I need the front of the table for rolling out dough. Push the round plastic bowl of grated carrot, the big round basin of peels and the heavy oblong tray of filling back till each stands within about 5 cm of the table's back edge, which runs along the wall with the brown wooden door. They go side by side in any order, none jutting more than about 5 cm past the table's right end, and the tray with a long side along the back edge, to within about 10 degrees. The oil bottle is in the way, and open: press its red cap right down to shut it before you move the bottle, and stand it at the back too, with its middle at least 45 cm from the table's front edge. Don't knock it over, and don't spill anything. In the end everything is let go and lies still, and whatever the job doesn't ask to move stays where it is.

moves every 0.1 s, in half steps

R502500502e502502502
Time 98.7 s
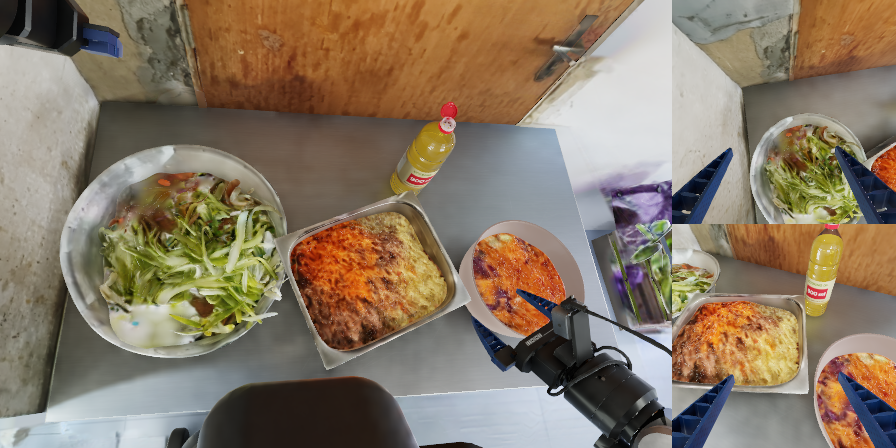C567 R596663281462560571588500547101e605640172 L436605345503584555600501492101e428566247

R505498512504500502500e505512510
R510498527507500507500e508524521
R515498539511498511500e513534533
R516496550513496513500e516540546
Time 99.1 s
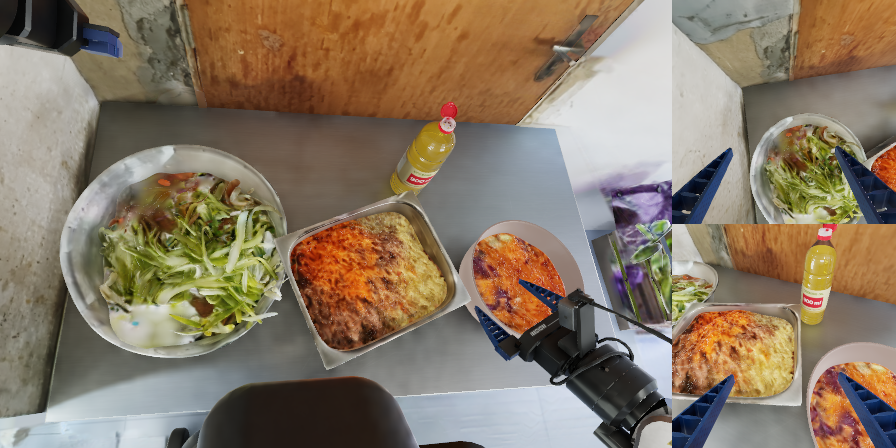C567 R599663286459554574588502548101e607644177 L436605345503584555600501492101e428566247

R515496562515496515500e517546558
R512498573515496515500e518550570
R509502583515494517500e517550580
R502500591517492517500e516546592
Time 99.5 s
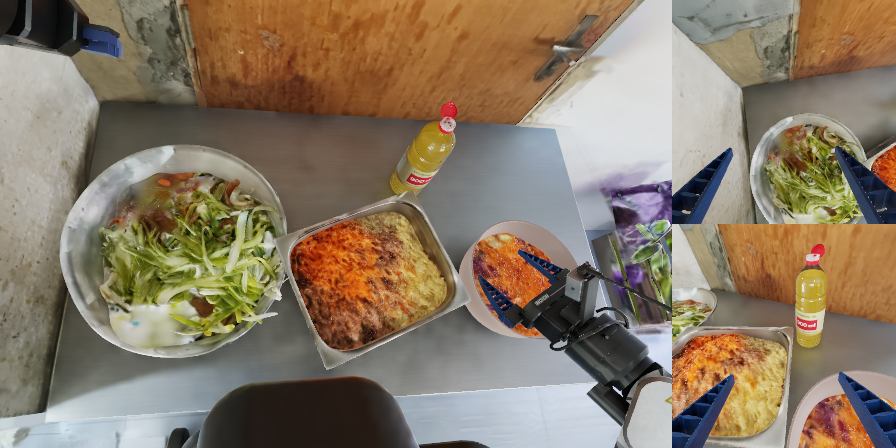C567 R602664299452543577586506551101e610653189 L436605345503584555600501492101e428566247

R494500598515490515500e511540599
R485500603513488513500e509532607
R479496607513488513500e506522611
R473492606511486511500e502512613
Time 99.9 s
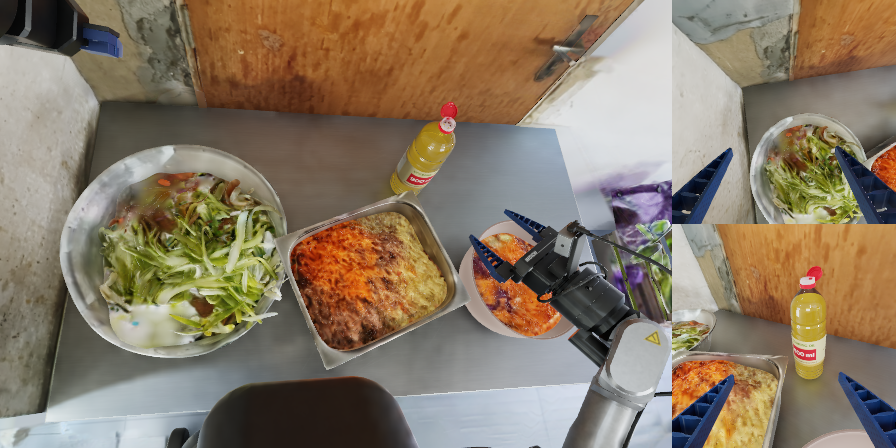C567 R599665322441529576580509559101e612660212 L436605345503584555600501492101e428566247

R467488604509486507500e498502614
R461482601510486503500e494492610
R460478595508486501500e491482604
R462474587506488499500e490474595
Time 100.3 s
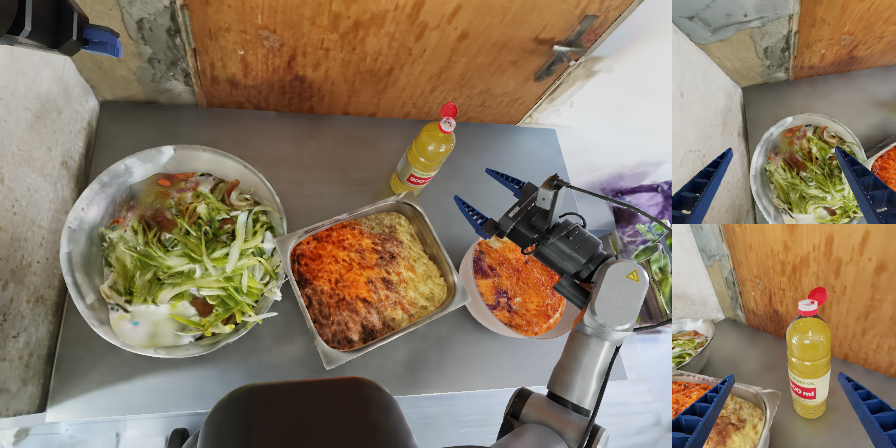C567 R593663339434524571575508566101e611659232 L436605345503584555600501492101e428566247

R465472579506490497500e489470585
R468470567506490497500e487466575
R473470558504492496500e486466563
R478470548505494494500e488468551
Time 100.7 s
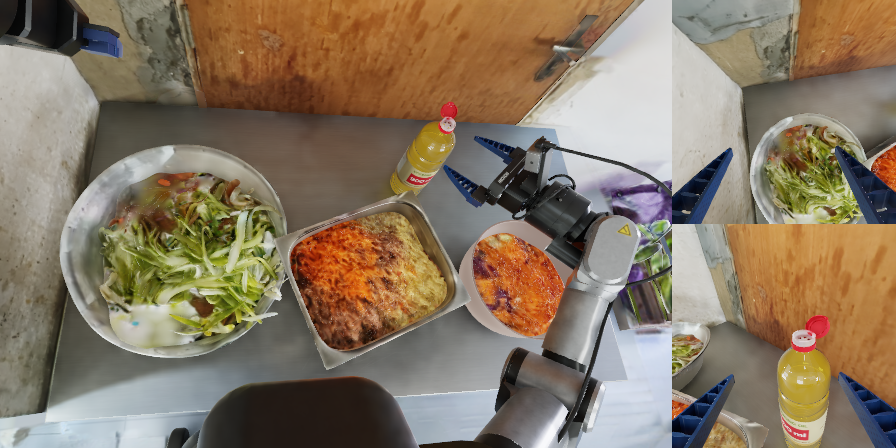C567 R586658355430524568570503571101e608652248 L436605345503584555600501492101e428566247

R483474537505496494500e491474539
R490480525e494480528
R495488516e497486516
R499494506e499492508
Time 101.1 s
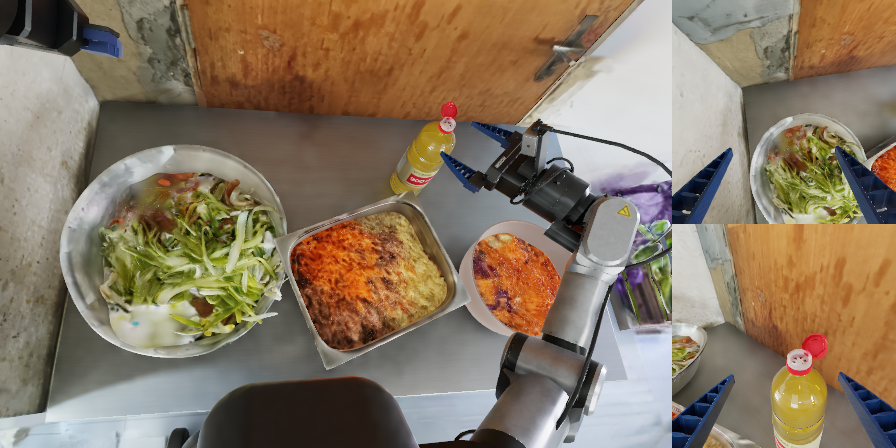C567 R584655359430524567569501572101e607648253 L436605345503584555600501492101e428566247

R500498502
hold
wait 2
R493504509504500500500
R486510517506498503500
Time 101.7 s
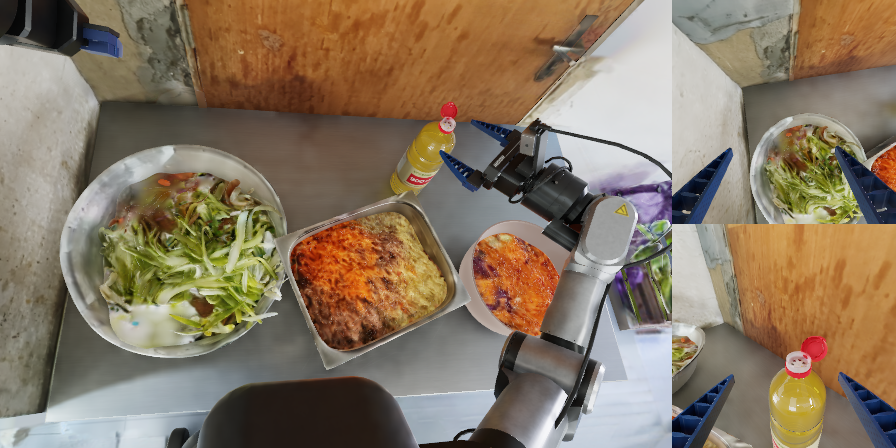C567 R583655360430523567569499572101e606648254 L436605345503584555600501492101e428566247

R482514521506498505500
R484510517
R483508517504500504500
R480508518504500504500
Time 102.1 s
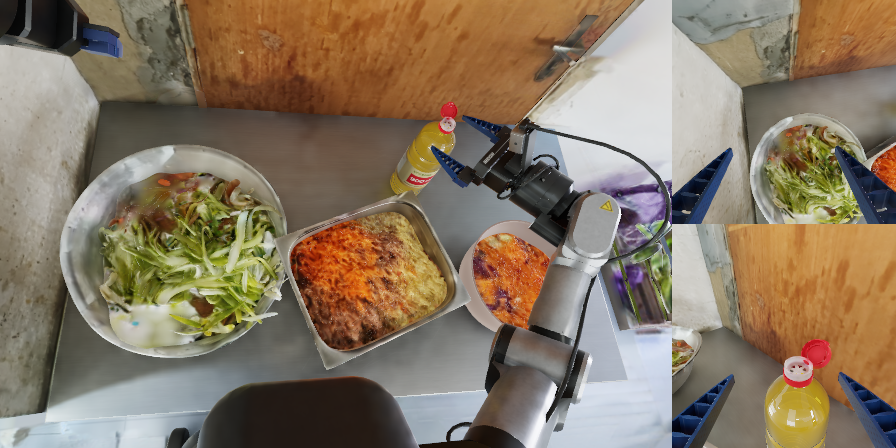C567 R580657364429519568569499573101e603650257 L436605345503584555600501492101e428566247

R476510518504500504500
R478508518504500504500
R485508513
R483504513
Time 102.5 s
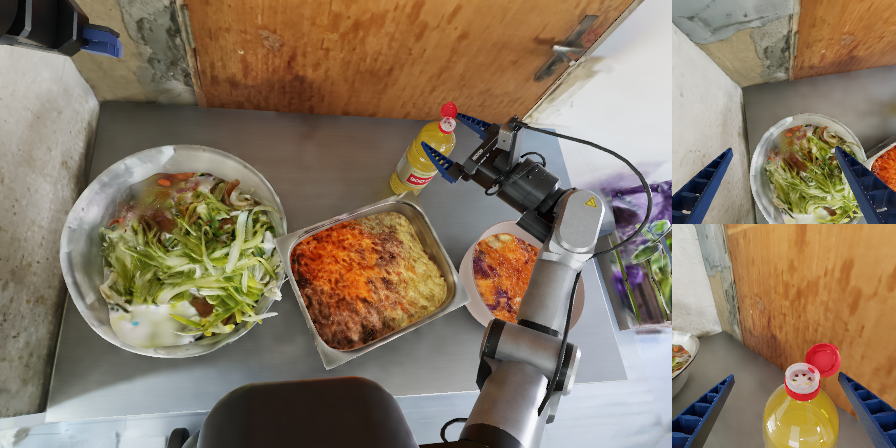C567 R576659367428516568569499573101e600651259 L436605345503584555600501492101e428566247

R481502516
R476504518
R485494515
R493486509
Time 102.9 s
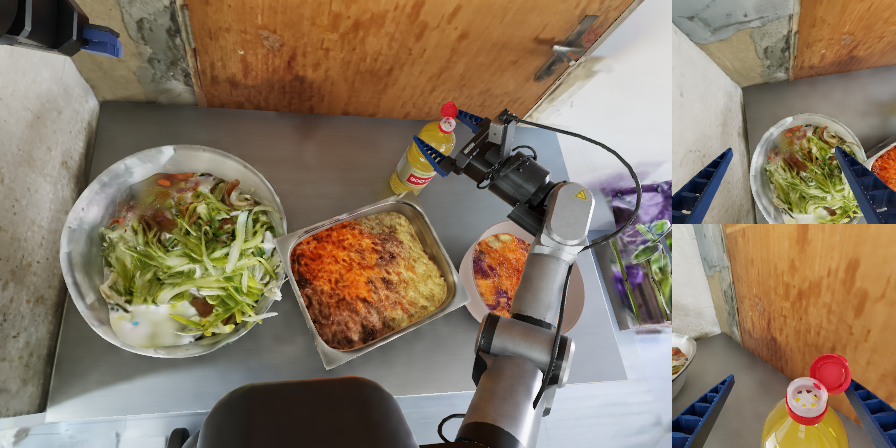C567 R573659370428516568569499573101e598650261 L436605345503584555600501492101e428566247

R498478504
R498474500
R499474494500500498500
R501478488496500496500
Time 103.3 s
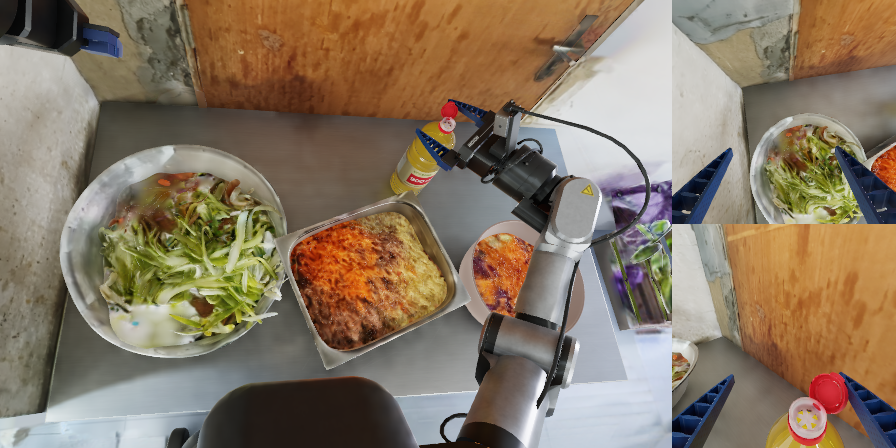C567 R572653370428517568569500573101e600649261 L436605345503584555600501492101e428566247

R501482484495500494500e528488480
R499482484495500492500e528486480
R498492480495500492500
R498490478495500494500
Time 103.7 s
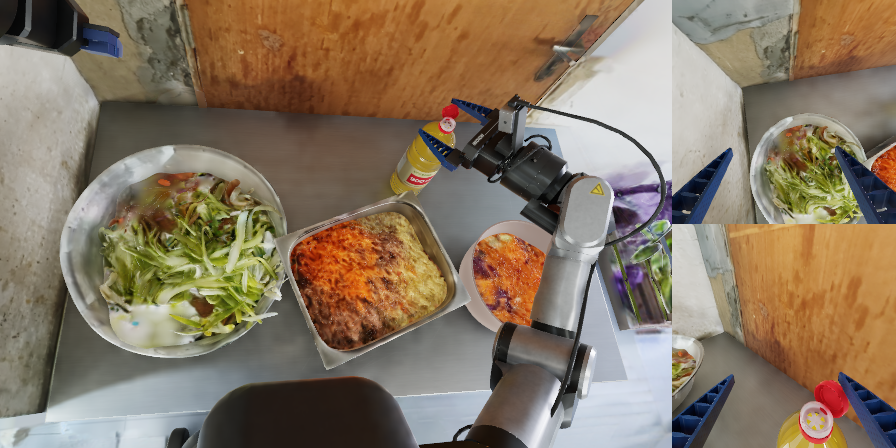C567 R572649367429521567569499573101e604647258 L436605345503584555600501492101e428566247

R500498478495500494500
R500500482497500494500
R501504484
R501502488
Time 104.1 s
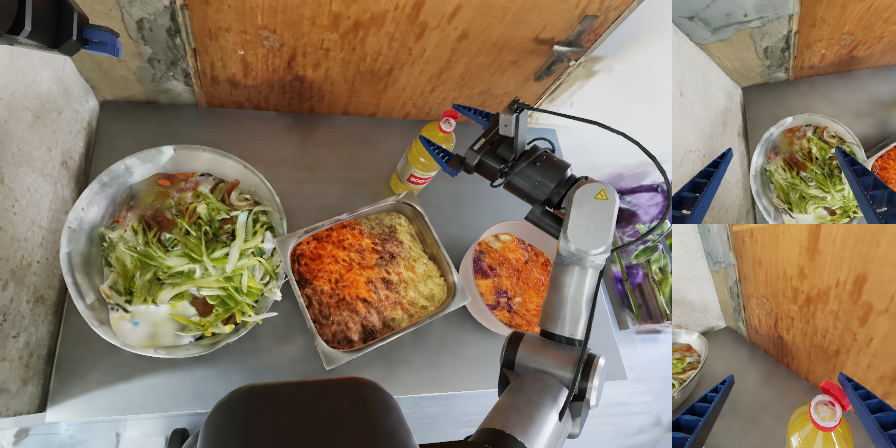C567 R572649363430526567569499573101e607647254 L436605345503584555600501492101e428566247

R501504490496500498500
R501504488
R501506488
R501506490498500498500
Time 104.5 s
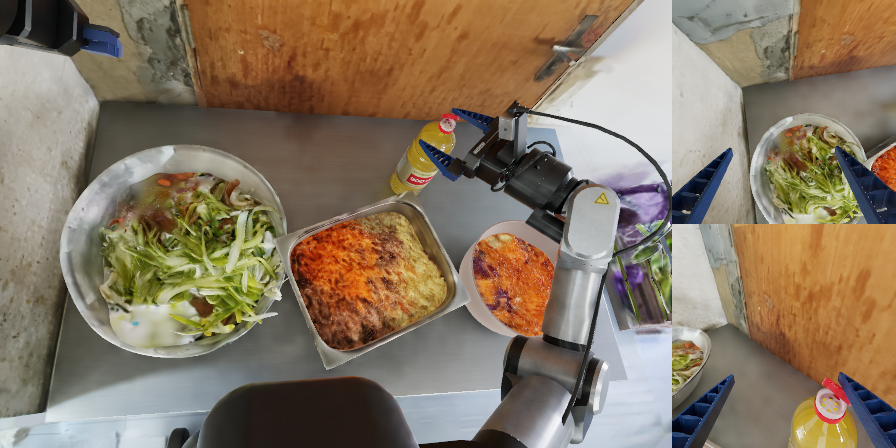C567 R571649361430527566569499573101e608647253 L436605345503584555600501492101e428566247

R501504492
R501502494498500498500
R501504494
R501506494498502496500
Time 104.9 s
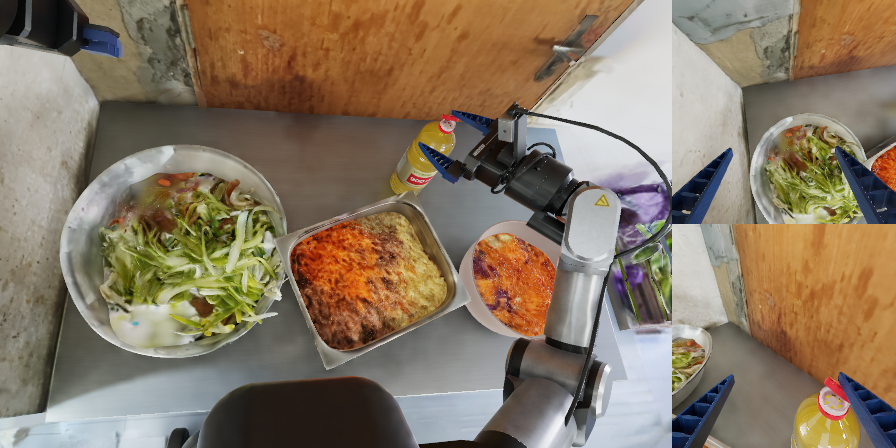C567 R571649360431529566569499573101e609647251 L436605345503584555600501492101e428566247

R501508494
R499506494498502498500
R501506494
R501506494496502498500
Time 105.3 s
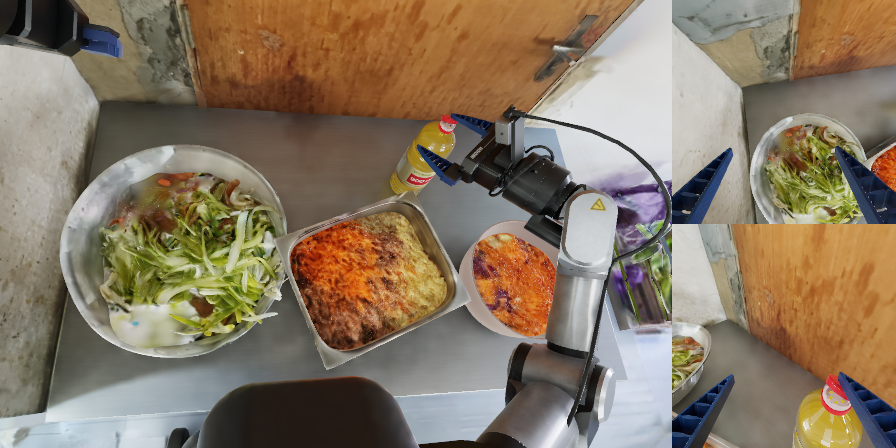C567 R571650359432530567570499572101e609647250 L436605345503584555600501492101e428566247

R500504496
R500506496
R500508496498500498500
R500508496496500496500
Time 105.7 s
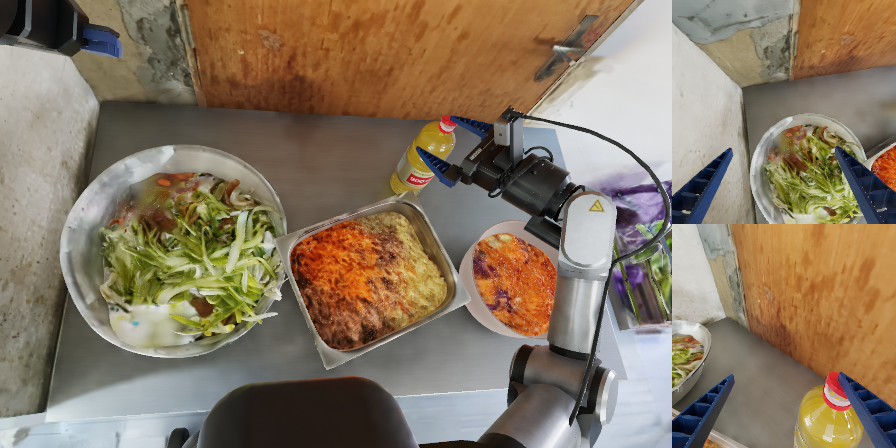C567 R571651358433532567570499571101e610647249 L436605345503584555600501492101e428566247

R500508496
R500506496
R500504498
hold
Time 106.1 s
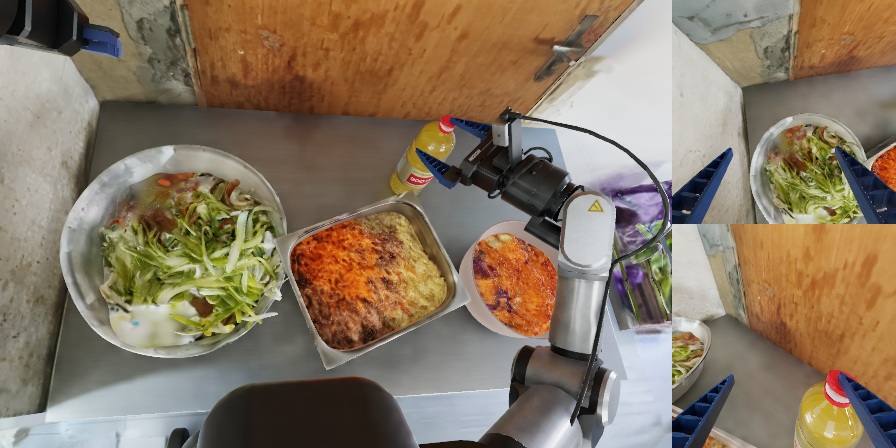C567 R571652358433534566570499571101e610647249 L436605345503584555600501492101e428566247

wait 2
R500504500
R500506500
R500508500
R500508500
R500510500
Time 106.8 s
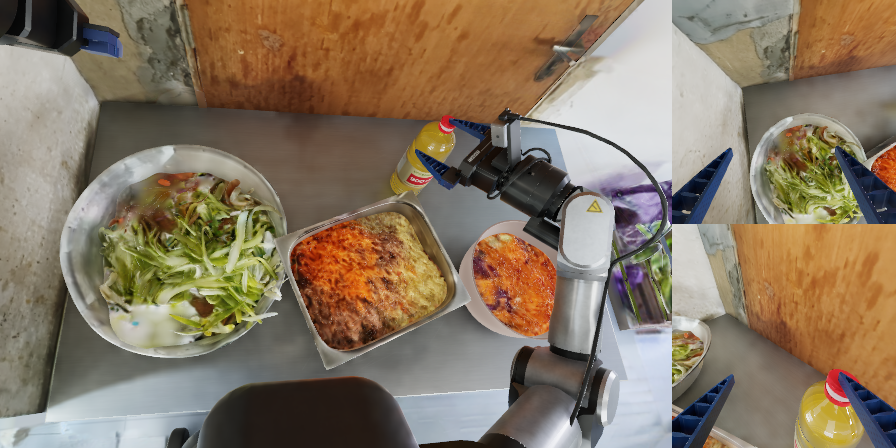C567 R571653357433534566570499571101e610647249 L436605345503584555600501492101e428566247

R502508500
R502508500
R500508498
R500508498
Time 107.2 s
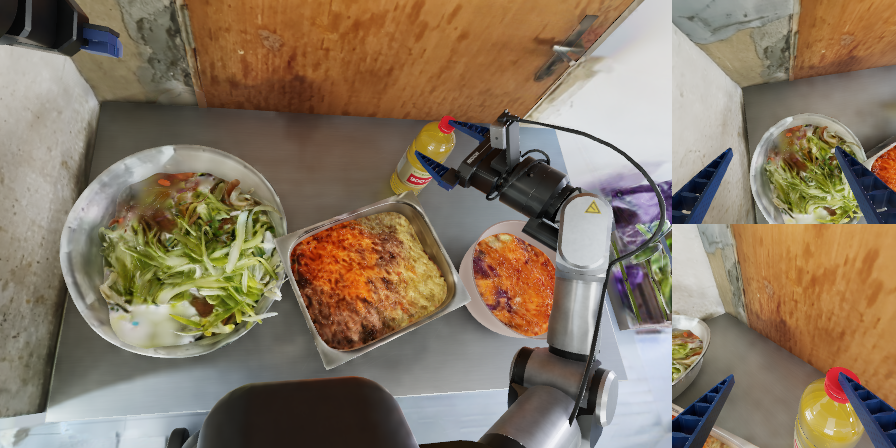C567 R571654357433534566570499571101e610648249 L436605345503584555600501492101e428566247

R500508500
R500508500
R500508500
R500510500
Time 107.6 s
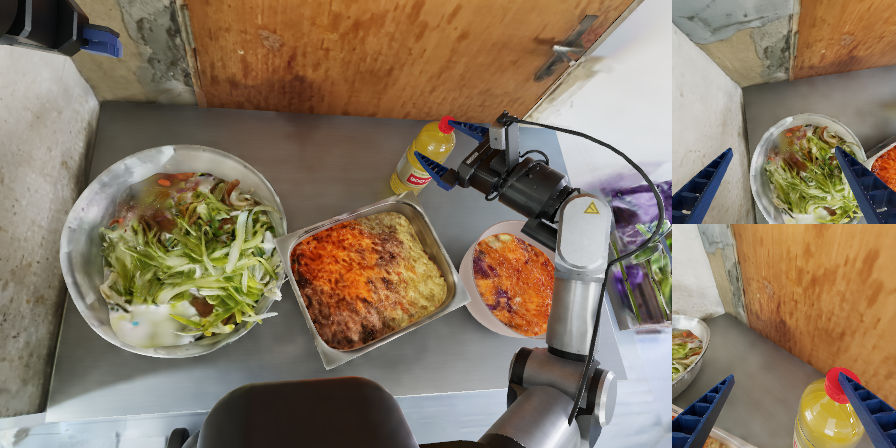C567 R571654358433533566570498571101e610648248 L436605345503584555600501492101e428566247

R500514498
R500514498
R500510498
R500500500500500500500
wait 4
R502492502
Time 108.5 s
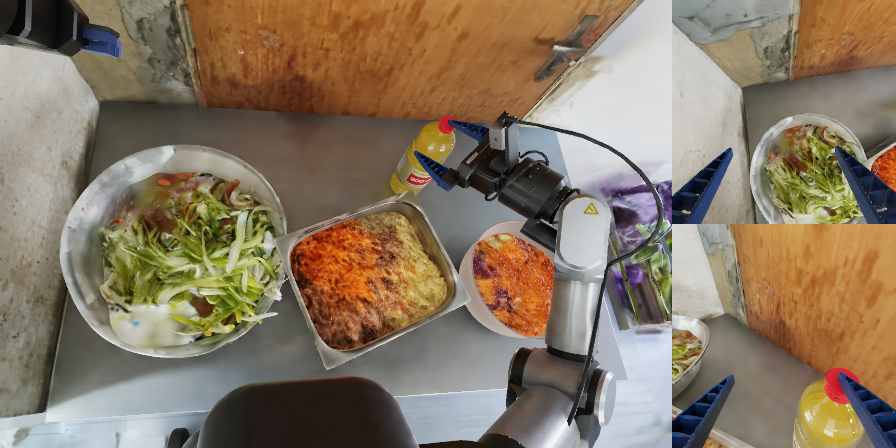C567 R571654358433533567570498571101e610648249 L436605345503584555600501492101e428566247

R504482504
R511484515500506500500
R514494523498512500500
R516500525498514500500
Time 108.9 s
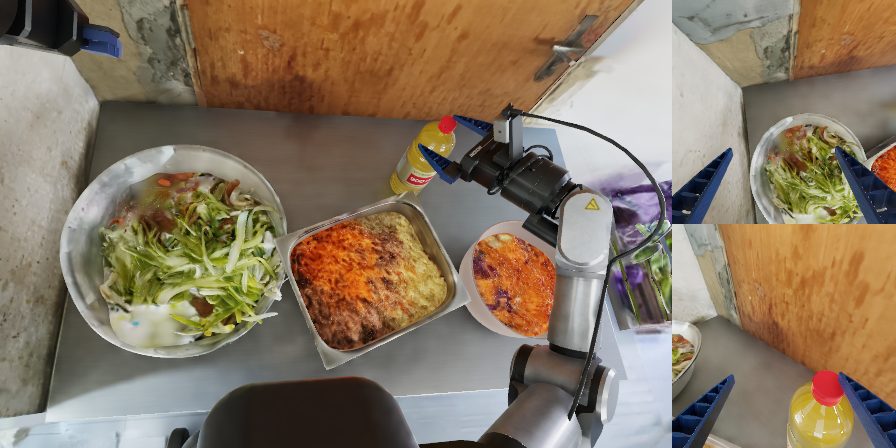C567 R573653361437534570574499567101e610647250 L436605345503584555600501492101e428566247

R514498525500512500500
R510498519500510500500
R512500519498512500500
R514504521498514498500
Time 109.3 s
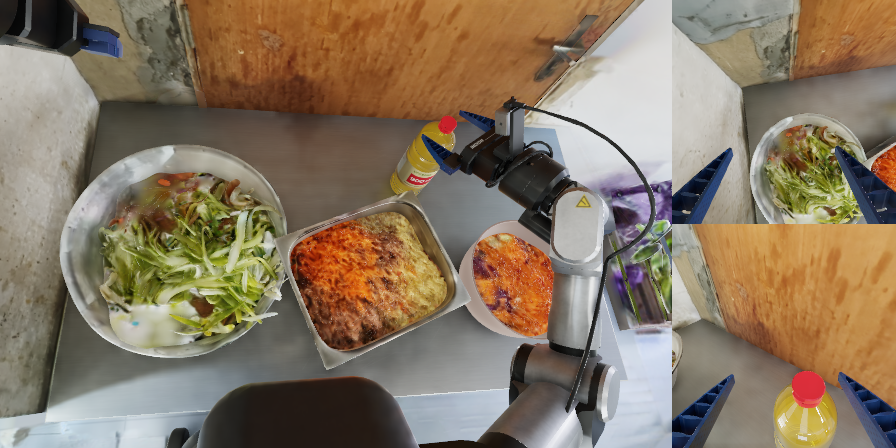C567 R577653365444535575580500560101e610646250 L436605345503584555600501492101e428566247

R514506523498514498500
R512506523498514500500
R507500515500508500500
R501508506500504498500
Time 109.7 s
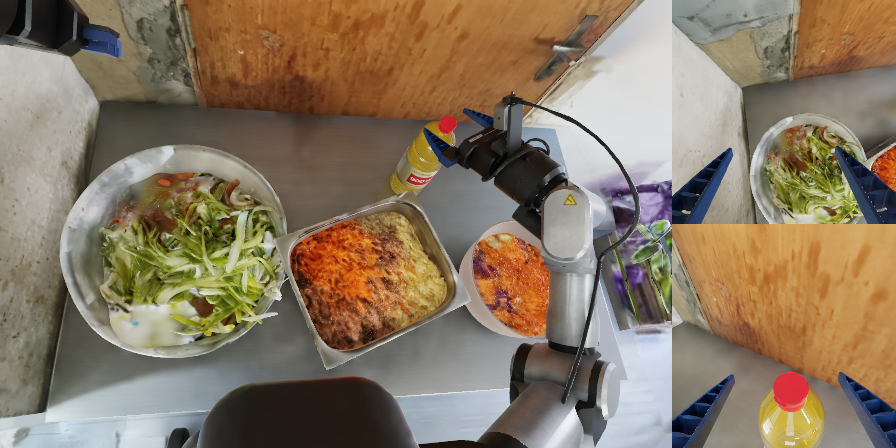C567 R579655369450536579584501554101e610646250 L436605345503584555600501492101e428566247

R503520506500506498500
R502530504500506500500
R500532502498506502500
R500524502498506500500
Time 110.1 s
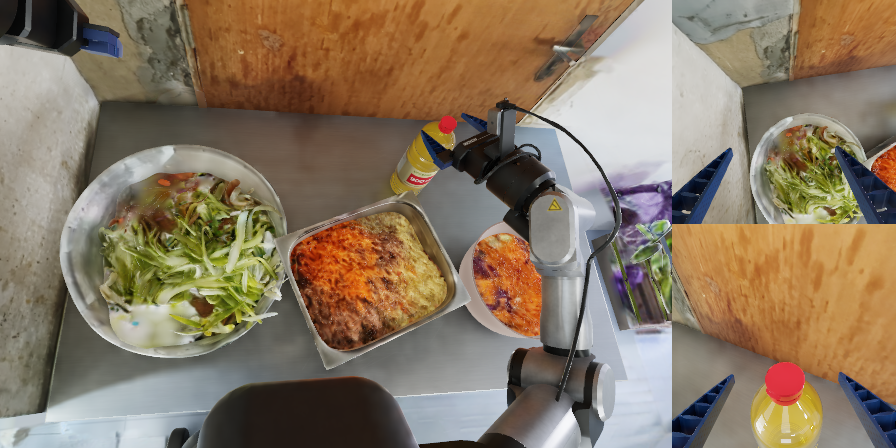C567 R580660370454537581587500549101e609648249 L436605345503584555600501492101e428566247

R500524500
R498528500500504500500
R500532500500506502500
R498530498500506500500
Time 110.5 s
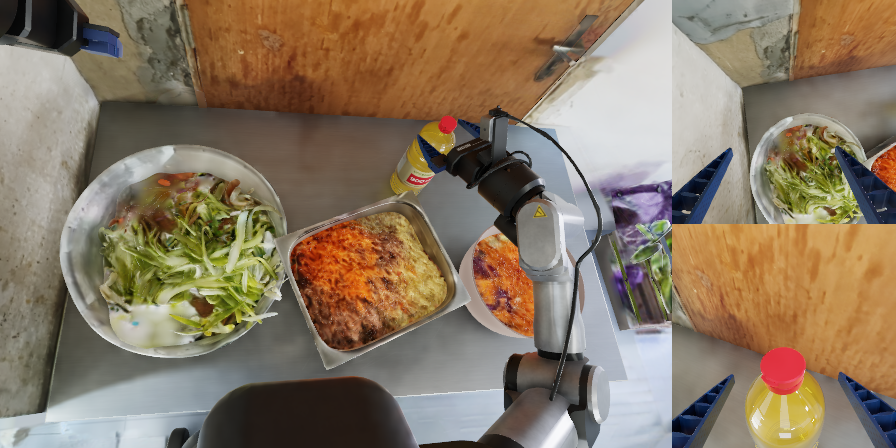C567 R580665370458537583589500546101e609651248 L436605345503584555600501492101e428566247

R498526498
R496526498498504500500
R498528500
R496528500500504500500
